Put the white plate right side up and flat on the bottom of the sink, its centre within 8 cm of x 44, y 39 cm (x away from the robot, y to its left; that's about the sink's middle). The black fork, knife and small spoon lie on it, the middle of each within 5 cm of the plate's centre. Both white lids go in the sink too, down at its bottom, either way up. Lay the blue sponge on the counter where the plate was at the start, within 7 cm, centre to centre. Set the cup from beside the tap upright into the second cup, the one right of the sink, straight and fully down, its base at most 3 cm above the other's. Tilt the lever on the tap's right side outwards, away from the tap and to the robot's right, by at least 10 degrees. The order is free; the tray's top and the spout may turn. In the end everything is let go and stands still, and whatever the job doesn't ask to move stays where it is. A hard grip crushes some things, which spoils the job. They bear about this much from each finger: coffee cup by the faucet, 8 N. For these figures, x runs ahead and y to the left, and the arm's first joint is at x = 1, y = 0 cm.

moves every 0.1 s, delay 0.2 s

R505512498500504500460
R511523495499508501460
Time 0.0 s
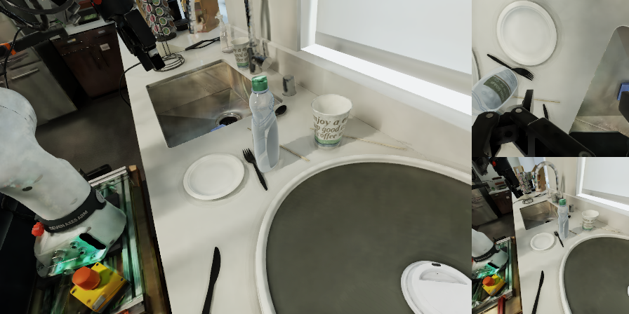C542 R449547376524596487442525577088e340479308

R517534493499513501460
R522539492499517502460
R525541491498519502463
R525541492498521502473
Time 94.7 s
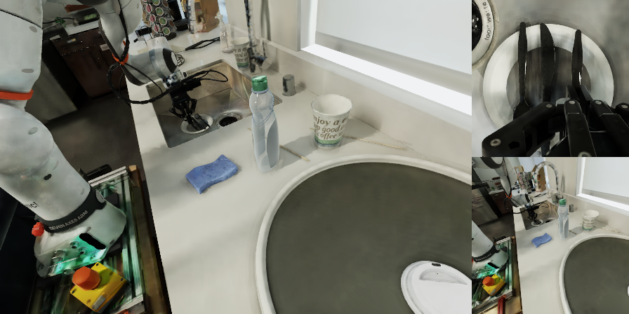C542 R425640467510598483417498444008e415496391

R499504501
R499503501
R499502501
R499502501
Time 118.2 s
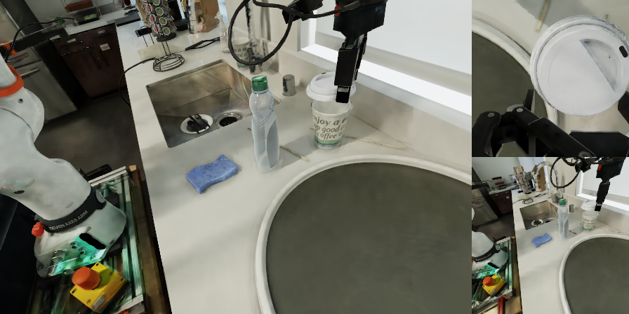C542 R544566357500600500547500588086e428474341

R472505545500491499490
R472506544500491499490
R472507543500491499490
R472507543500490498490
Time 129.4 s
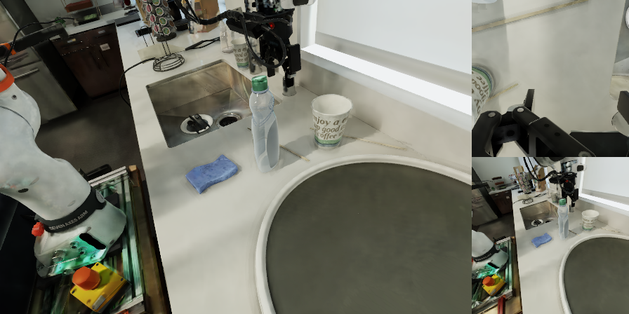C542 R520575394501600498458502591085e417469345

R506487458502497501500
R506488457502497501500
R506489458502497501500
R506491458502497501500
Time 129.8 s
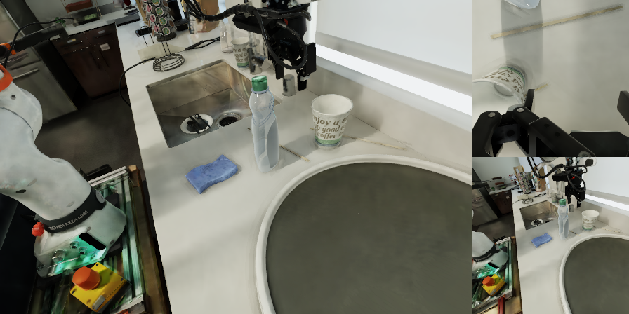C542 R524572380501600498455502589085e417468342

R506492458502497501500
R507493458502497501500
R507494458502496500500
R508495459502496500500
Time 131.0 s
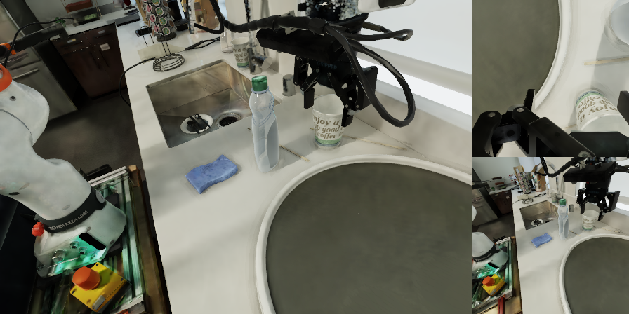C542 R532570340500600498447502585085e418468334

R513510459502497500500
R513510458502497499500
R514511458502497499500
R514511458502497499500
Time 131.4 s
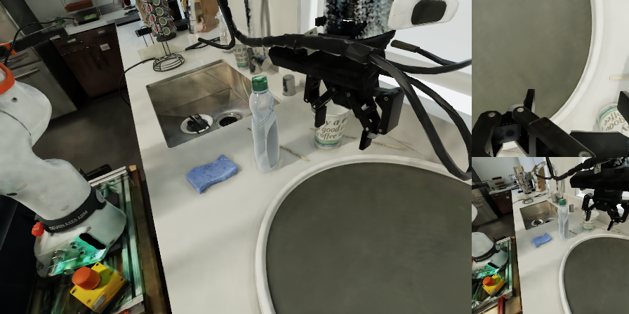C542 R535573327499600498444501583085e421469332

R515512459502497498500
R515513459502497498500
R516513458502497498500
R516514457502497497500
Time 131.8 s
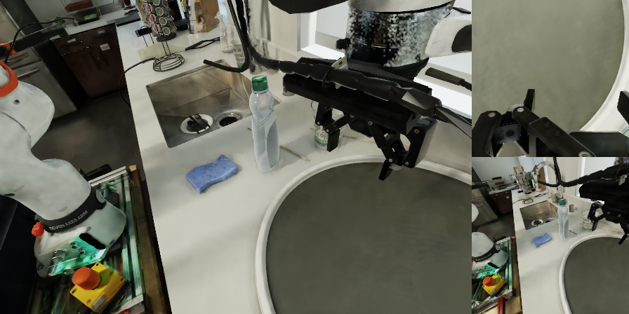C542 R537576313498600498441500581085e425471329

R517514457502497497500
R517514457501497497500
R517514457501497497500
R517515457501497497500
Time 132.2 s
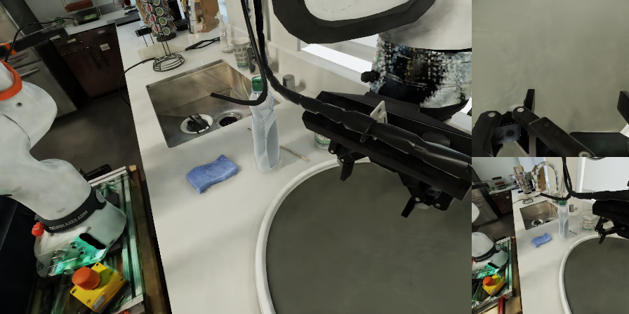C542 R538579300497600499439499579085e430474327

R517515456501497497500
R517516455501497497500
R517516455501497497500
R517516455501497497500
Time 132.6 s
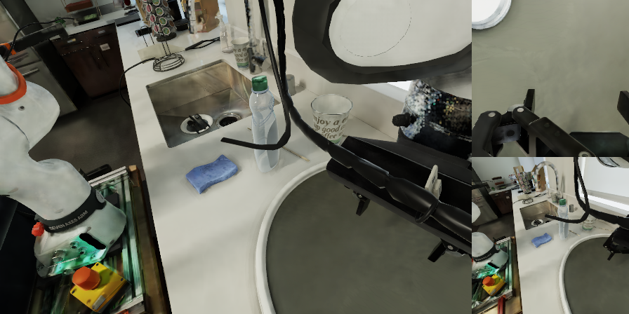C542 R541584285497600499436499576085e435478322

R517516455501497497500
R516515457501497497500
R515513462501498497500
R514511468501498497500
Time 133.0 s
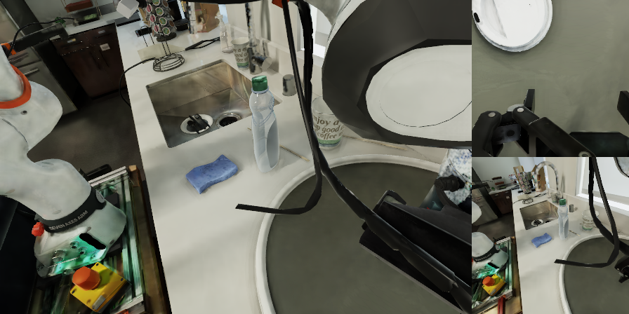C542 R543589272497600499433499574085e440483318

R513507480
R512505484
R511504487
R510503488
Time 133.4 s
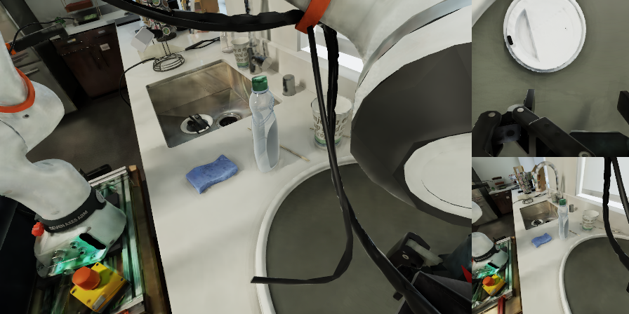C542 R544592264498600499432499573085e443486315

R509503488501499498500
R508503489
R507503490
R507503490
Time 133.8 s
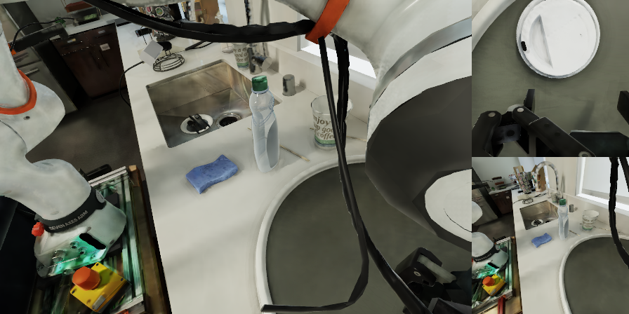C542 R545593261498600498431500572085e444488313

R506503491
R506501494
R506500497
R505499499
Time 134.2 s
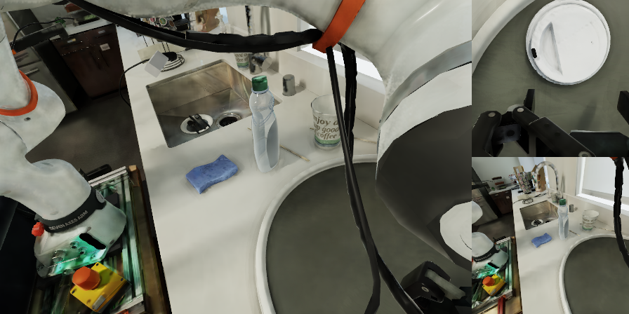C542 R546594258499600498431500572085e445490312

R505499500
R505499500
R505499500
R504500500
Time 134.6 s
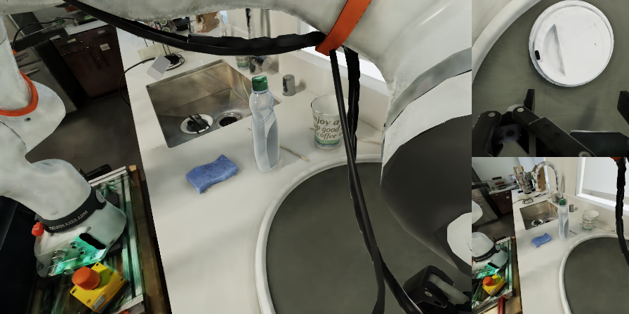C542 R546594257499600498431500572085e446490312

R502500500
hold
hold
hold
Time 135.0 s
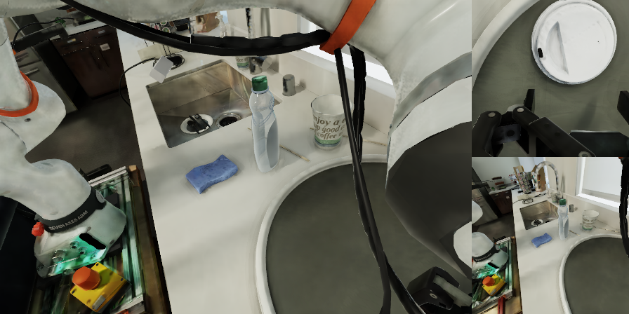C542 R547594257500600499431500572085e446491311

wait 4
R499507499
R499514499
R498521499
R499526498
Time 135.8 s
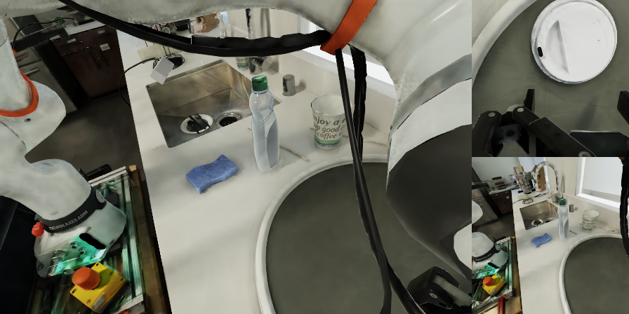C542 R547595257500600500431500572085e446492311

R500522498
R501517497
R501511497
R501508498
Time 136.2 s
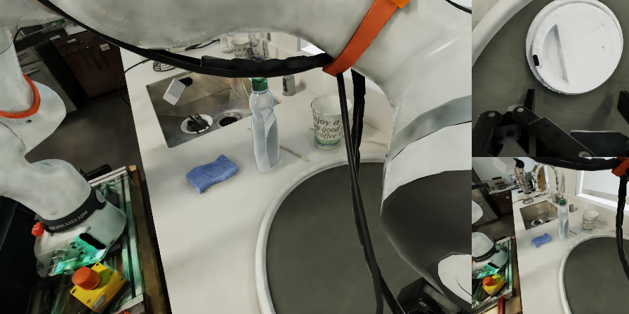C542 R546600257498600501431498572085e448493310

R501507498
R501508498
R497507495
R493506492
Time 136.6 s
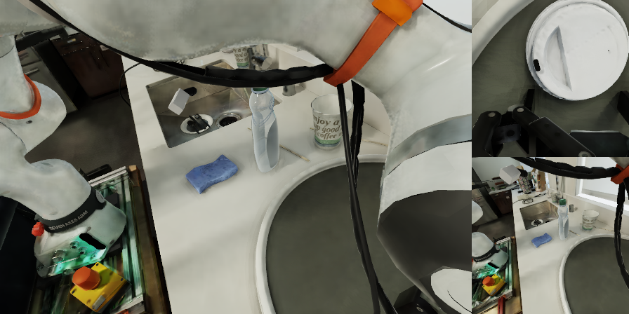C542 R546602257498600501431498572085e448494310

R493506492
R490506492
R489506493
R489506494
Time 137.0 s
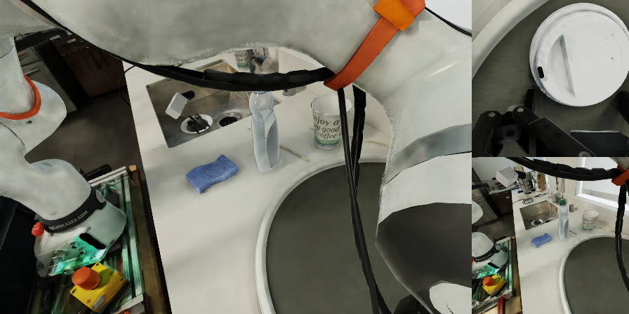C542 R545603255498600501431498572085e448494309

R487506494
R486506494
R485506494
R485506496
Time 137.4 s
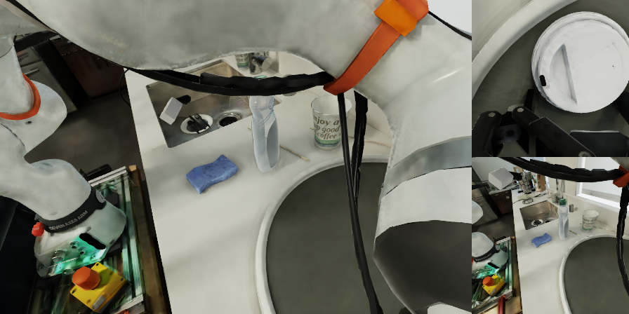C542 R545603252499600501431499572085e448494308

R487505498
R488505500
R490506501
R490506501
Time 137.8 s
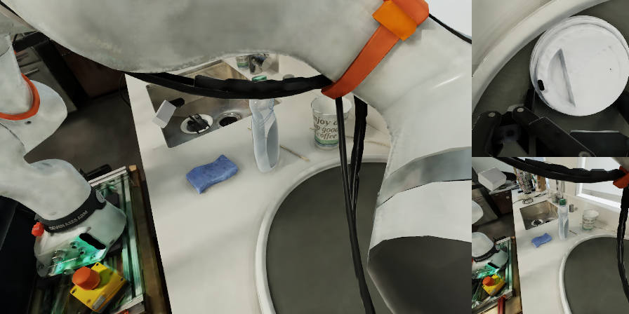C542 R543603251499600501431499572085e447494308

R490505501
R491505501
R490505502
R491505502
R492505501
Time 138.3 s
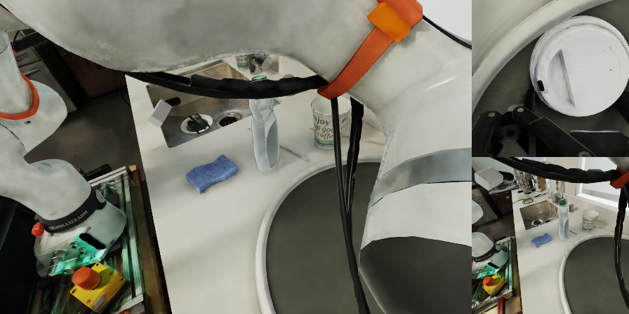C542 R543603251501600500431500572085e447493308

R495505501
R497505500
R499505499
R500505499
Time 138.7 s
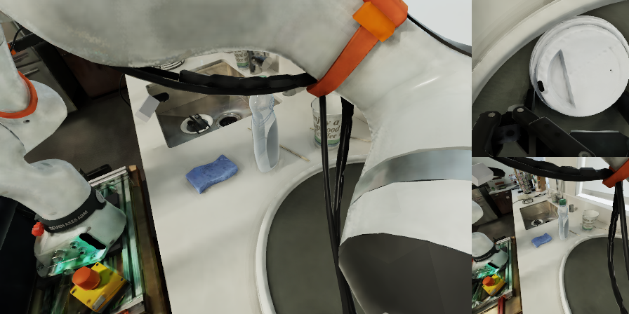C542 R541603252501600500431500572085e445491309

R500505498
R501505498
R501505499
R501505499
R501505499500499501475
R501505499500499501475
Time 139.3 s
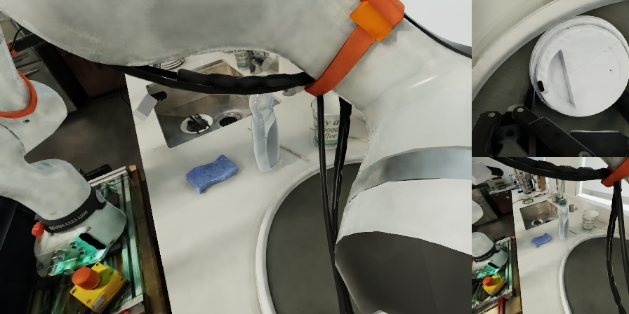C542 R541603252501600500431500572085e445491309

R501505499500499501476
R501505499500499501476
R501505499500500501476
R501505499
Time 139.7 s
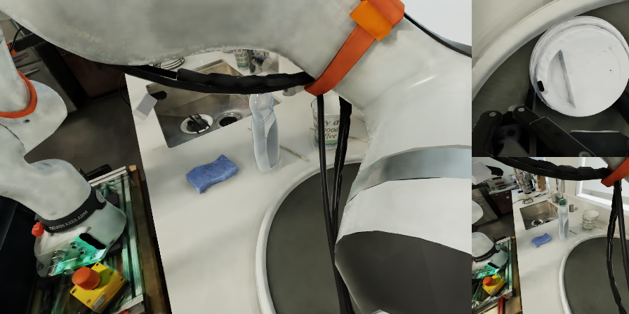C542 R541603252501600500431500572084e445491309

R501505499
R501505499
R501505499
R501505499
R501505499
R501493499
R501480499
R501468499
R501456499
R501460501
R501469501
R502480501
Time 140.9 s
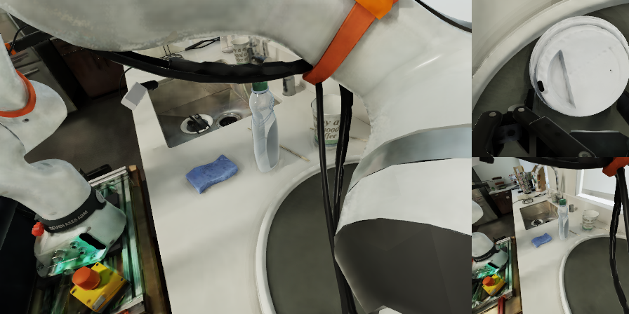C542 R541596251502600501431501572084e444489309

R502489500499499503490
R502492500499499503490
R503492500
R505492499
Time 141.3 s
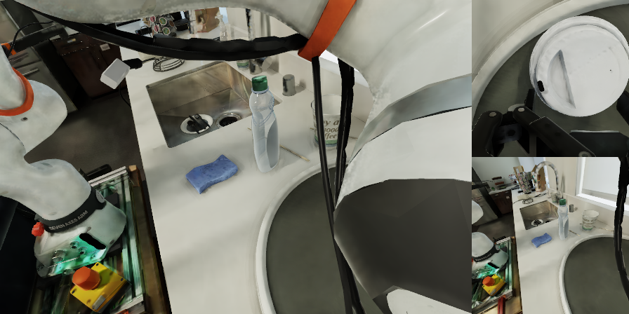C542 R540593252501600501430500572084e442487310

R504495498
R503498498
R502501498
R501503499
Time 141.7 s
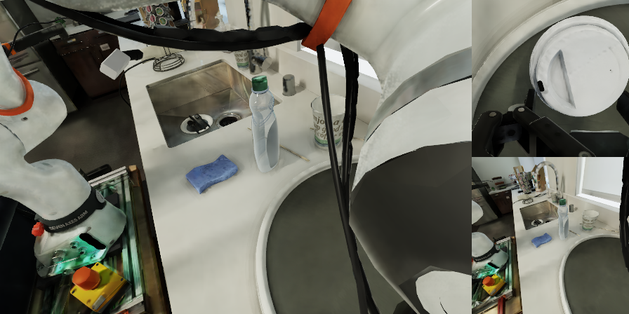C542 R541591252500600500429500571084e442487310

R501504499
R501503499
R502502499
hold
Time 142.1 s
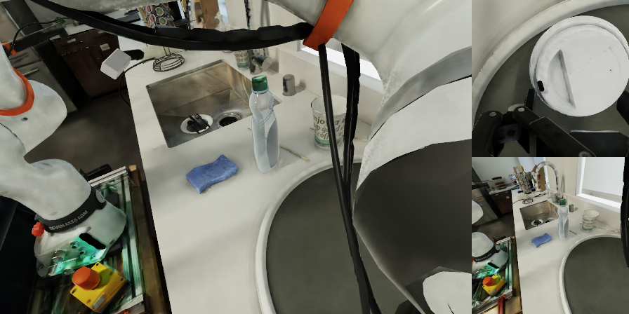C542 R541591252500600500430500571084e442488310

hold
hold
hold
hold
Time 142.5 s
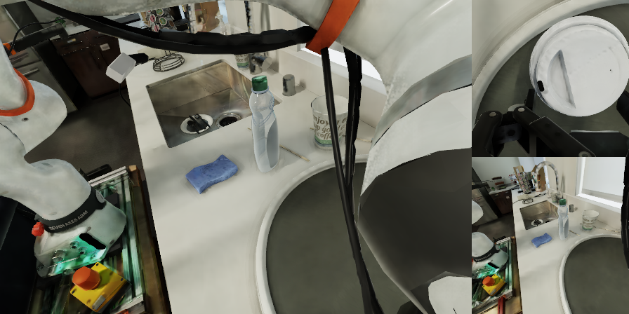C542 R541592251500600500430500572084e443488310

hold
R491499513
R482499525
R474498536
R466496543
R461493546
R458492547
R457492547
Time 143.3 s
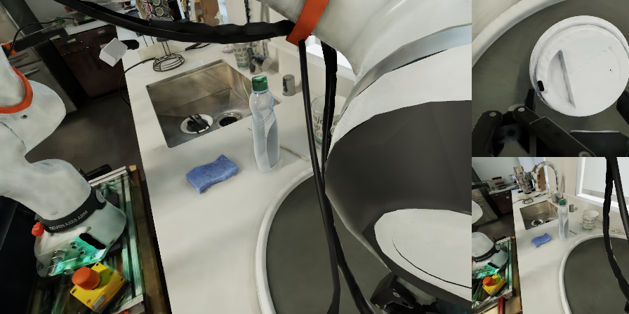C542 R537592260498600500430499572084e439483314

R456493548
R457494547
R457494548500501498490
R457495548500502497490
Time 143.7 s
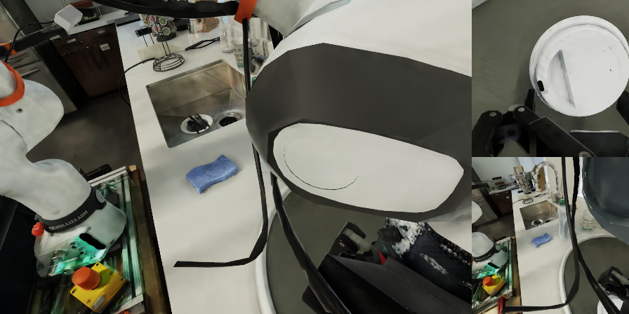C542 R529591271498600500430499572084e431476318

R458495547500502497490
R458495548500502497490
R458494548501502497490
R459494548501502497490
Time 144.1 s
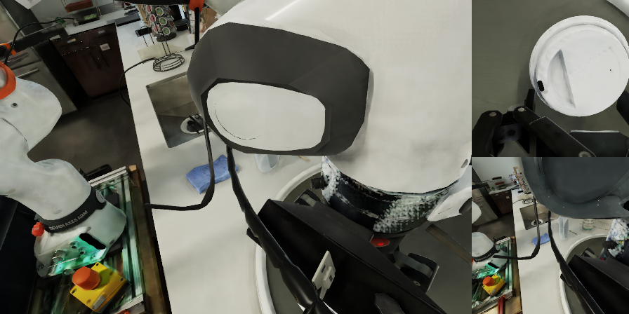C542 R519590284497600500432499573084e421470322

R460495548500502497490
R460495548500502497490
R461496547500502497490
R461496547500502497490
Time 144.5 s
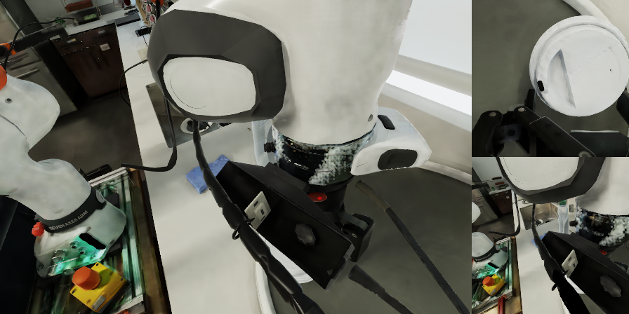C542 R511589295497600500434498575084e413466325

R461496547500502497490
R461496546500502497490
R462496546500502496490
R462496546500502496490
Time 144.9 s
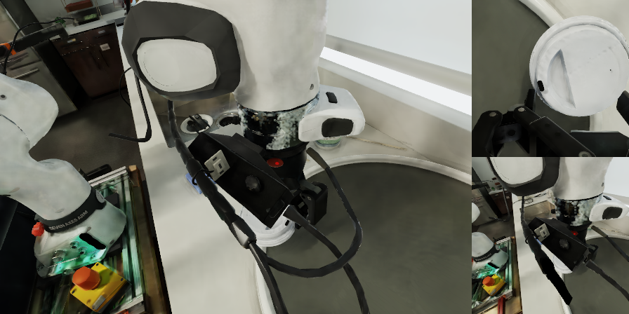C542 R503588307497600500436498577084e403463327

R462497545500502496490
R462497545500502497490
R463498544499502497490
R464498543499502497490
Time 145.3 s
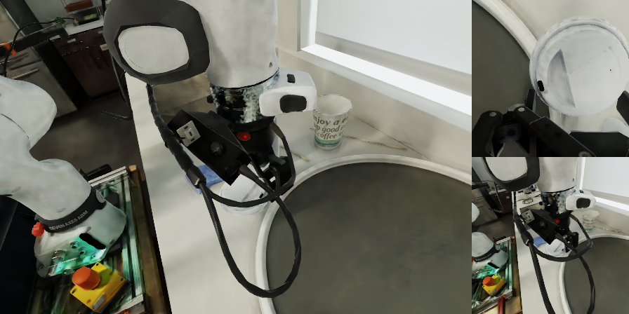C542 R495587320497600501438498578084e394462328

R464499543499502497490
R464499543500502497490
R464499543500502497490
R465500543500502497490
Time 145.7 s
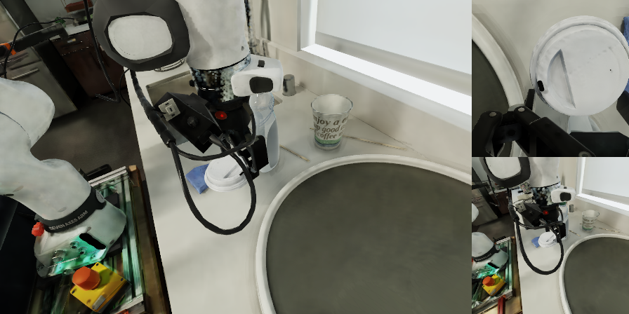C542 R487586333498600500440499580084e385461329

R465500545501503498490
R465501545501503498490
R466501545502503499490
R466502544502503499490
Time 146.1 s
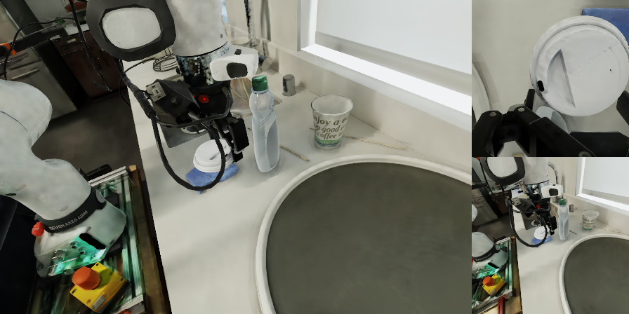C542 R480585348499600499441500581084e378462330

R467502543501503499490
R467503542501503499490
R468504542501503499490
R469504542501503500490
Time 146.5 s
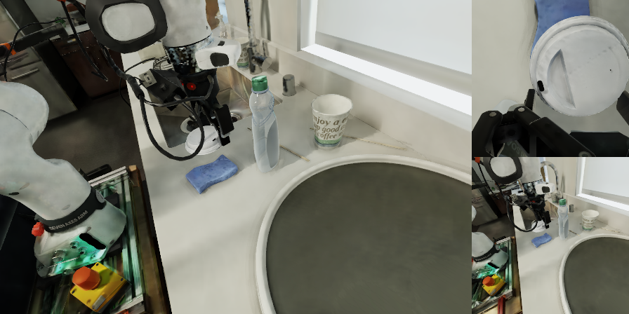C542 R474585360500600499443500582084e374462330

R471506541501503500490
R473507542501504500490e491502507
R475508541501504500490e495501509
R478511542501504500490
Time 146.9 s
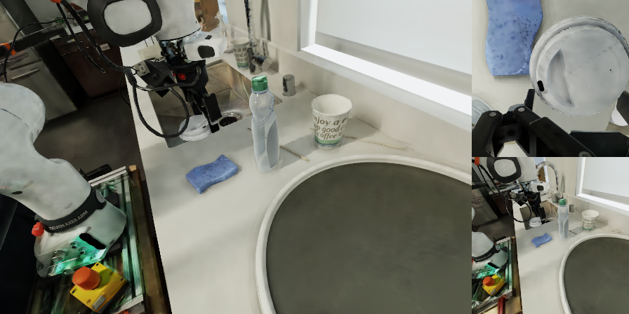C542 R467585374500600500445500583084e372462330

R482513544501503499490
R485515545501503500490
R488520546501503500490
R490524546501504501490
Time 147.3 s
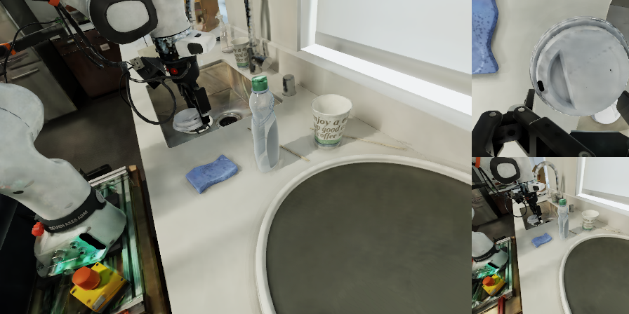C542 R461587386500600499447501585084e372463333

R491527545501504501490
R492532543501503501490
R494535541501503501490
R496537538
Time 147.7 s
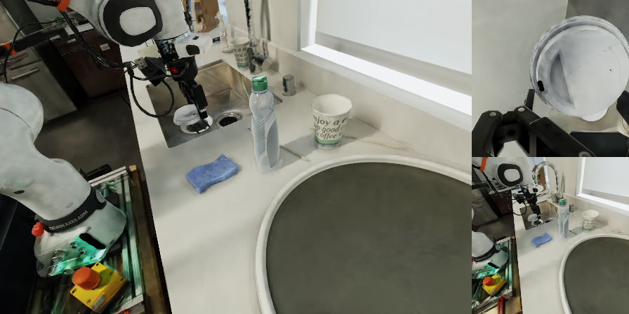C542 R457592401501600500450501587084e381462338

R498541534501503501490
R500545531501503501490
R501547529501503501490
R502549526501503501490
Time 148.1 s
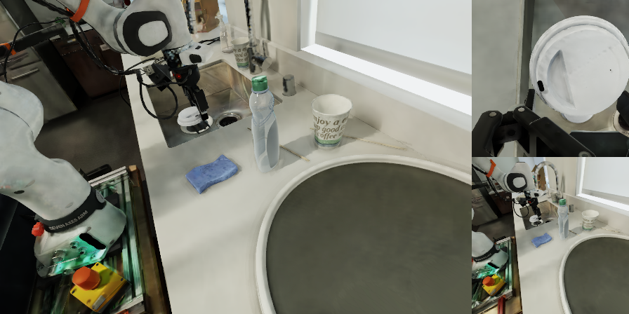C542 R455600411501600500452501588084e392463343

R502551524501503502490
R502551522501503502490
R502553519501503502490
R502554518502503502490
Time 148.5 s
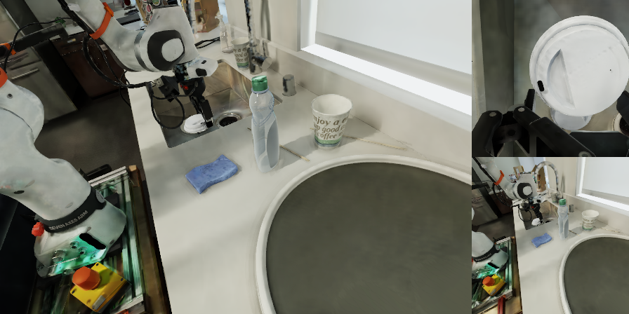C542 R456613418502600499454502589084e408467349

R500553517502503502490
R499552515
R499548513501502501490
R499542512
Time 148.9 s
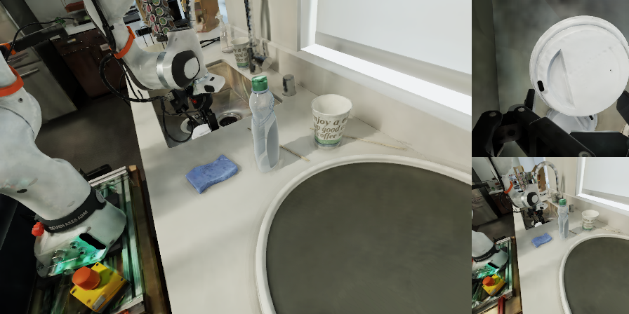C542 R457627422500600499457501591084e423475356

R499534510
R498522508
R498517506
R498514504
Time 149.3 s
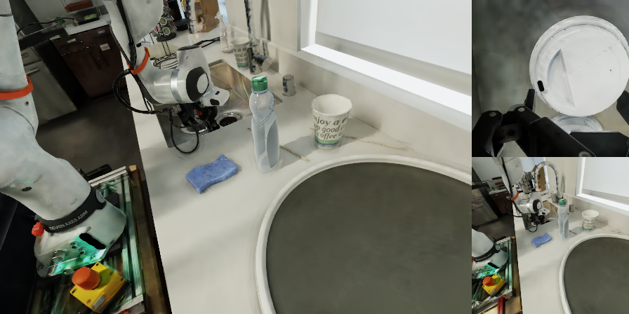C542 R458641424499600499459501591084e431483363

R497513503
R496513502
R495510502
R495509502
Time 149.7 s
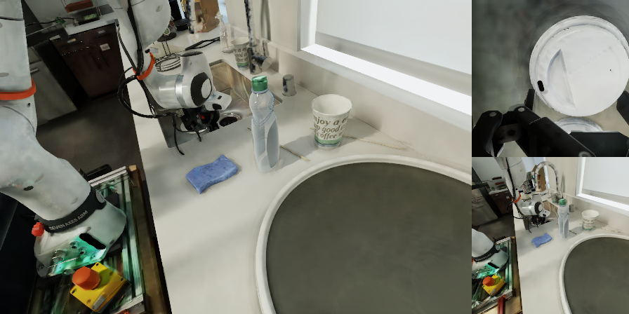C542 R458644425500600499459501591084e433486366

R496508502
R496508502
R496508502
R495506502
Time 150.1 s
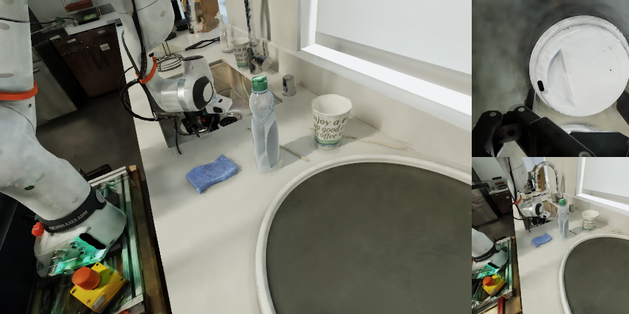C542 R458647425500600499459501591084e434488368

R495503502
R495501502502500500514
R495500502
R495499502
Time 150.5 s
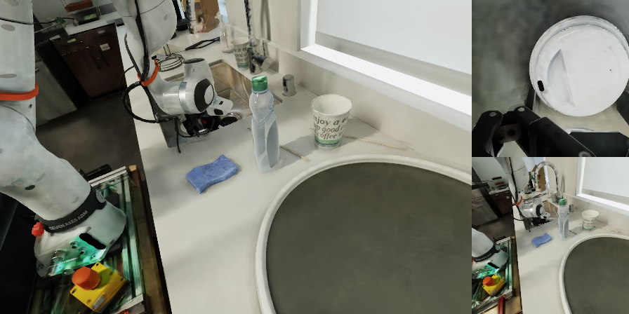C542 R458649425499600499459501591084e434489368

R495500501
R495500500
R495500499
R496499498
